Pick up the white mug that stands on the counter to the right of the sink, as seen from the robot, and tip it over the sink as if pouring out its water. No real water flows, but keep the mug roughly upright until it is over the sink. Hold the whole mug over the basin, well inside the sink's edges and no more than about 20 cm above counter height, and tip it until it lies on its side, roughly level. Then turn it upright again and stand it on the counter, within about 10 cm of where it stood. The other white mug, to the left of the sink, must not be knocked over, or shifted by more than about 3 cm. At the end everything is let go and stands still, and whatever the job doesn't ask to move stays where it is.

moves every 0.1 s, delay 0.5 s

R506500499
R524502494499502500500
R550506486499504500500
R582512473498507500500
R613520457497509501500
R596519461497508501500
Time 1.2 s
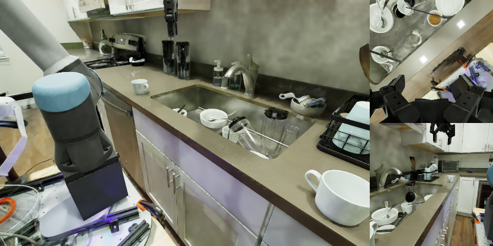C529 R497511405504600501496502400085

R614528443497510501500
R627541422496511502500
R604536433497509501500
R616549410496511502500
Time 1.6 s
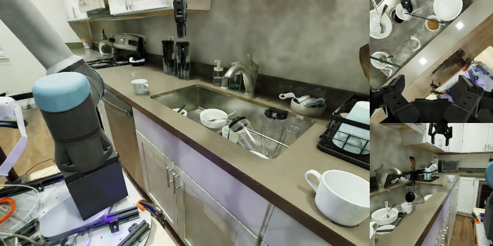C529 R510512402504600500493501400085

R584539429497508501500
R594554406497510502500
R569543425498508502500
R578559401498509502500
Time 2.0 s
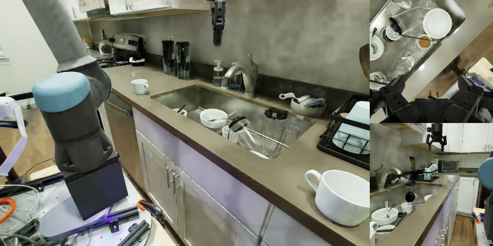C529 R538519388503600497485498401085

R557547422498507502500
R563561400498508502500
R545548422498507502500
R547560405498508502500
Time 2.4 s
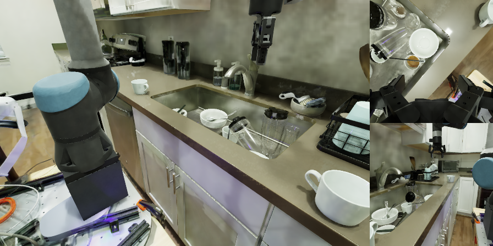C529 R560530370501600494478495403085

R543566399498508502500
R532554417499506502500
R526553421499506502500
R518542438499505502500
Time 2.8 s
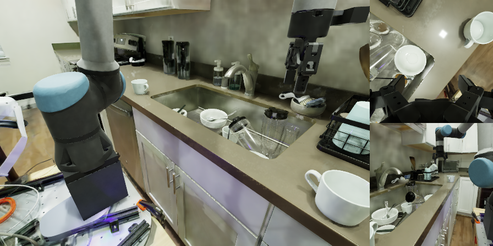C529 R576542349500600493472493404085

R511530456499504501500
R506519471
R502511483
R500506490
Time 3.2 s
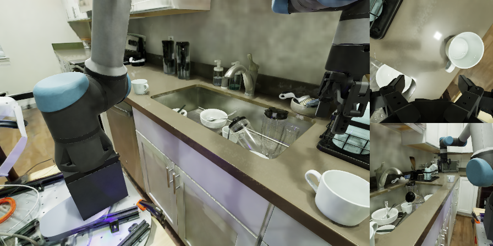C529 R585556329498600491467491406085

R500504494
R499503495
R499502496
R499501498
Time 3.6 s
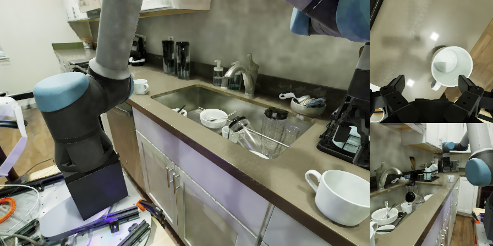C529 R588562319497600491465490407085

hold
hold
hold
hold
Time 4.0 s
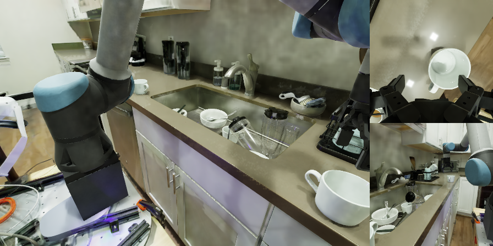C529 R588563318497600491464490407085

R500506502
R500512502
R500517503
R500522503
R500524503
R499525504
R499525504
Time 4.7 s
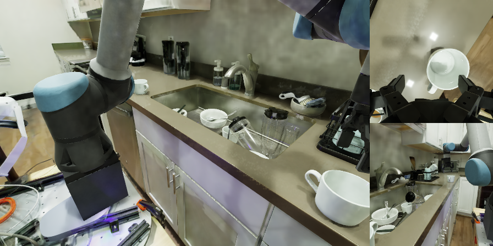C529 R588564317497600491464490407085

R499526503
R499525503
R499525503
R499524503
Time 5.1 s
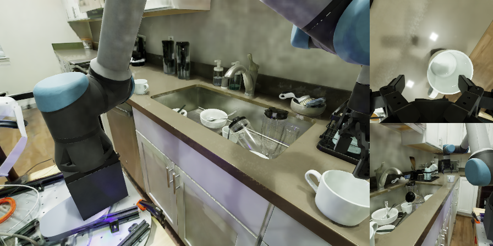C529 R588568317497600491464490407085

R499523502
R499519502
R499514502500499501460
R499510502500499501460
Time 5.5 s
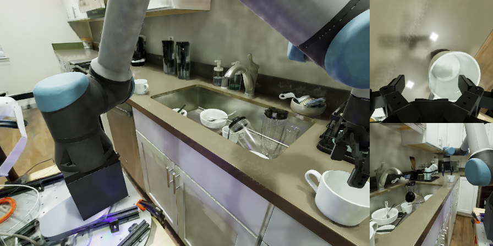C529 R588574317497600491464490407085

R498507502500499501460
R499505502500499500460
R499503503501500500460
R499503503501500500460
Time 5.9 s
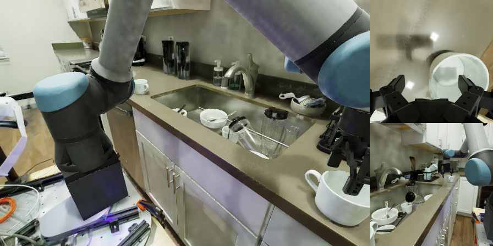C529 R588579317497600491464490407085

R499502503501500500460
R499502502500500500460
R499501501500500500471
R499501501500500500486
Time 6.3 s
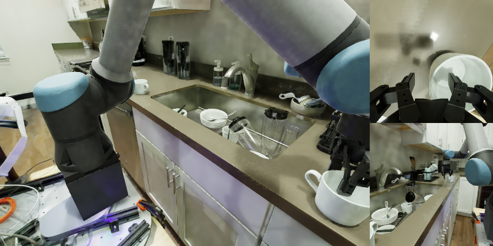C529 R588580317497599490464490407045

R499495501500500500492
R499490501500500500492
R499484501500500500492
R500479501
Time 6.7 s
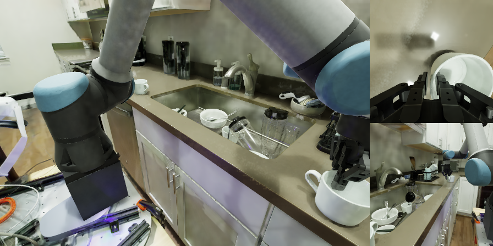C529 R588580317497600491464490407008

R501475500
R502471500
R503475499
R503479499
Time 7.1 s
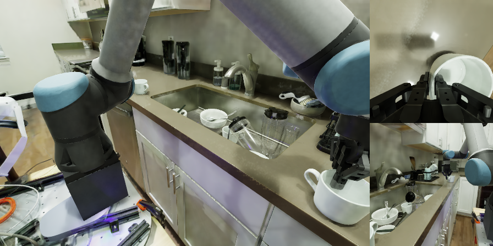C529 R588580318496600491464490407008

R503485499
R503488499
R503491499
R504491499
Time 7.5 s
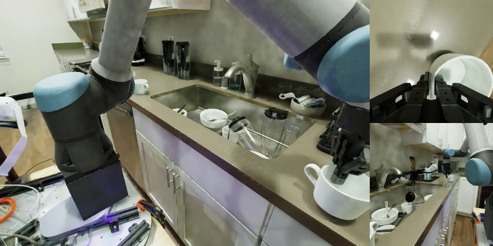C529 R587576318496600492464491407008

R503493499
R503494499
R502497500
hold
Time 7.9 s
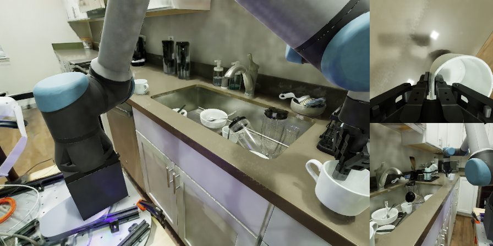C529 R587574318496600492464491407008

hold
hold
hold
hold
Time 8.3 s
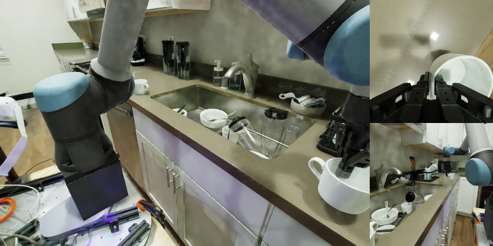C529 R588572318497600491464491407008

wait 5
R500500512500498501493
R502495543500492501493
R501488587500483501493
R495479635500474500493
R494481620500477500493
R482476648500471500493
R483481612500478500493
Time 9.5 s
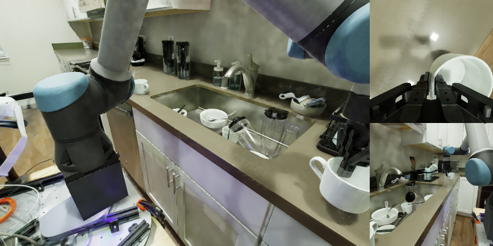C529 R588571319497600491465490407008

R469477636500473500493
R473482604500479500493
R459478625500474500493
R466483594500480500493
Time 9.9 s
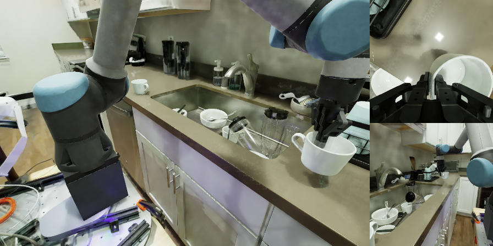C529 R588568347498600490482490402008

R454481606500477500493
R449481603500477500493
R452484590500479500493
R463487565500485500493
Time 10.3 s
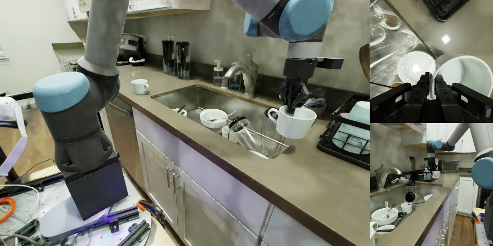C529 R582563376500600490502490401008

R476491541500490500493
R486494521500495500493
R493496510
R496497505
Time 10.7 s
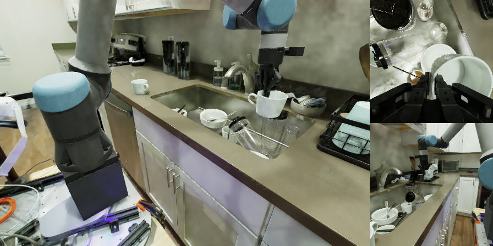C529 R572559401502600490521490403008

R498498502
R498498501
hold
hold
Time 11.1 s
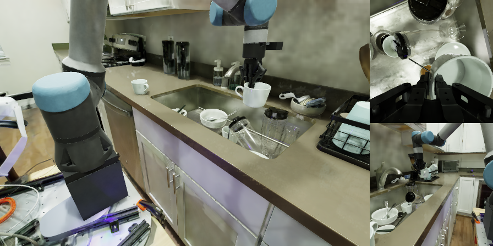C529 R566558410503600490528490405008

hold
hold
hold
R501501500504500502493
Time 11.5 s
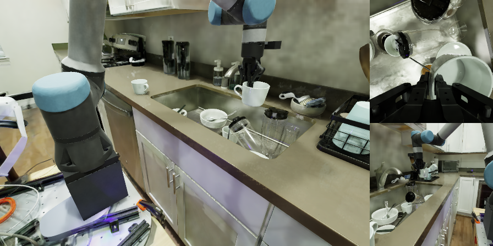C529 R566557411503600490529490405008

R501501500509500503493
R500501501516500506493
R501500500522500508493
R501500499526501510493
R502499498529501511493
R502499498531501512493
R502498498531501512493
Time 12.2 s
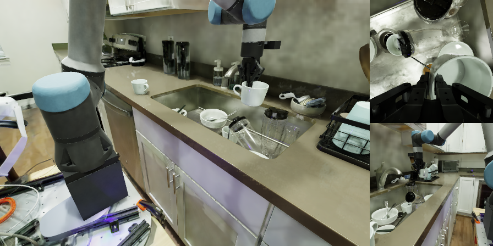C529 R565557412501600495530495405008

R503498498532501512493
R503498498532502512493
R504498497532502512493
R504498497532502512493
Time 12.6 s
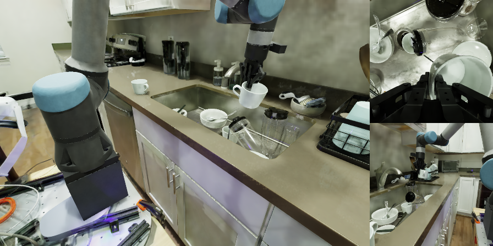C529 R565557413492598516530518406008

R505498497532502512493
R505498497532502512493
R505497497532502512493
R505497496532502512493
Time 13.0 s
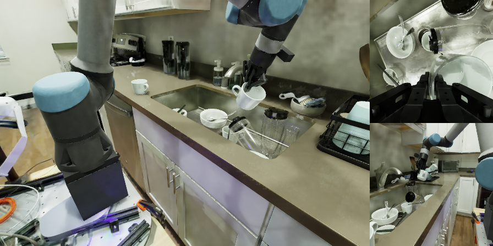C529 R564557414482589541526545414008

R505497496532502512493
R506497496531502512493
R506498496531502512493
R506498496531502512493
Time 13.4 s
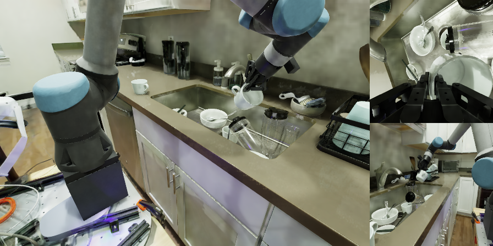C529 R564556414473571565519570432008

R506498495532502512493
R506498495532502512493
R506498495528502511493
R506498495525502509493
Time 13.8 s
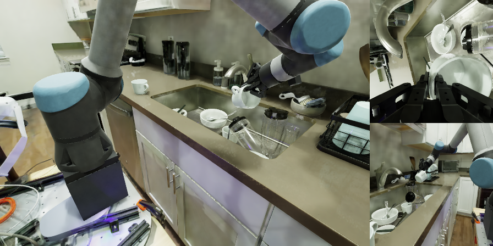C529 R563556415467551579512586450008

R506499494517502507493
R505500494511502504493
R505501494506502502493
R505501494503502501493
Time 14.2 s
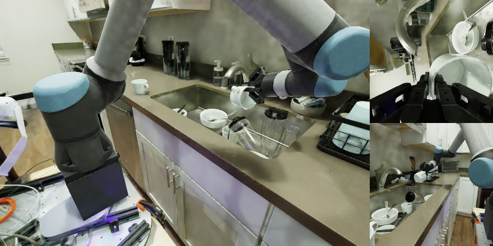C529 R563555415463526589503596474008

R504502494
R504502495
R504502495
R503501496
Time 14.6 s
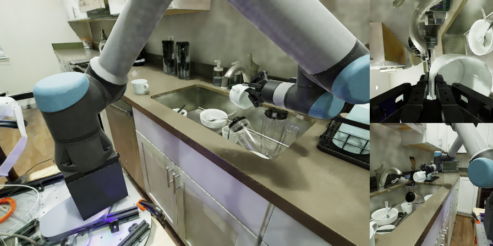C529 R564554415462511592498599487008

R502501498
hold
hold
hold
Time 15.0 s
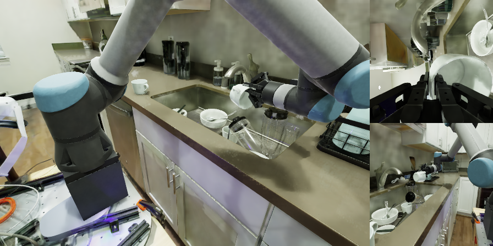C529 R564555414463510593497599489008

hold
hold
hold
R499500501496500499493
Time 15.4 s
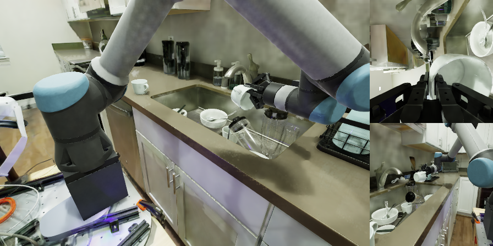C529 R565555413464510593497599488008

R499500501492500497493
R499500501484500494493
R499500501478500492493
R498501501474499490493
R498501502471499489493
R498501502470499488493
R498501502469500488493
R499501502469500488493
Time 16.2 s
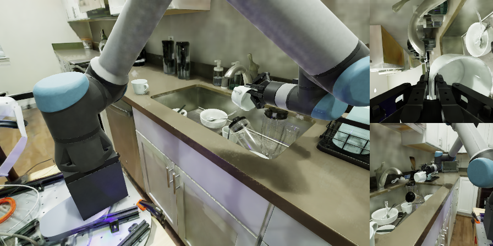C529 R565556413465518592500598480008

R499501503468500487493
R499500503468500487493
R499500503468500487493
R499500502468500487493
